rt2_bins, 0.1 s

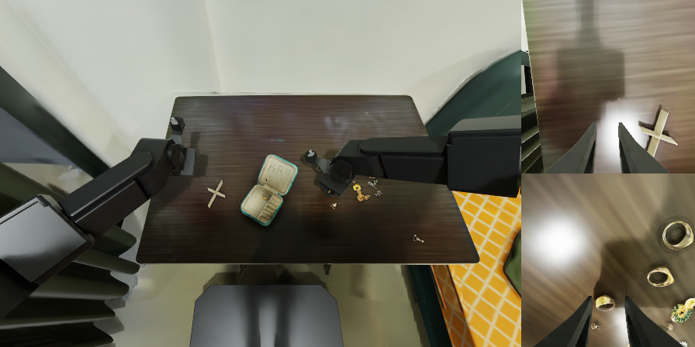R 521 -186 19, 0 0 -100, 79 -62 0, 32. L 558 230 88, 37 -3 -93, -8 -100 0, 21. Base. Camera 221 24 637, 50 0 -87, 0 -100 0

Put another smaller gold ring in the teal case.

0 128 128 128 128 128 128 169 128 128 128 128 128 128 199 128 128 128
